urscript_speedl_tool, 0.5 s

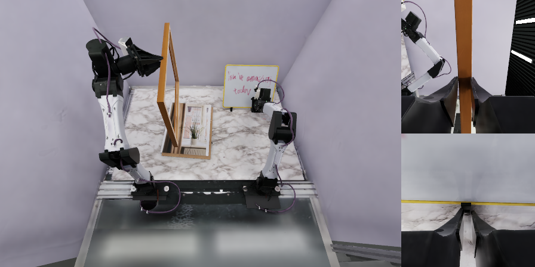R 377 930 728, -2 73 68, 100 0 3, 13. L -148 402 538, 86 0 52, 0 -100 -1, 20. Camera 959, 1 87 49, 100 -1 0

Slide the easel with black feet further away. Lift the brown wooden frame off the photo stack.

speedl(in_tool([0.001, 0.000, 0.000, 0.02, 0.00, 0.00]), a=5) # right
rq_move(255) # right
speedl(in_tool([-0.002, 0.001, -0.001, 0.00, 0.00, 0.00]), a=5) # left
rq_move(255) # left
